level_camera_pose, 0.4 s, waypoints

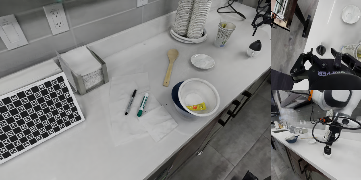R 652 473 804, -16 94 -30, -83 4 56, 79. Camera 590, 1 74 67, 100 -2 0
R663618451484594470417504556079

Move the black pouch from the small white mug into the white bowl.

R663619453481594471417501556080
